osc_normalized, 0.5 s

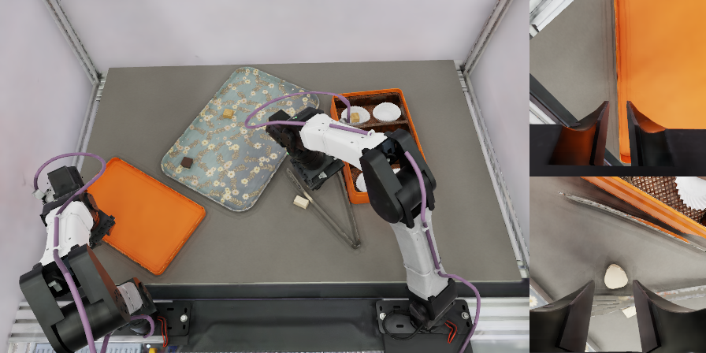R 343 -86 38, 21 -38 -90, -86 -51 1, 49. L 186 431 55, 22 35 -91, 84 -54 -1, 23. Camera -166 6 951, 49 3 -87, 0 -100 -4

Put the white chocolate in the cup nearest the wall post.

[-0.004, -0.003, -0.050, 0.000, 0.000, 0.000, -0.06, 0.000, 0.000, 0.000, 0.000, 0.000, 0.000, 0.52]
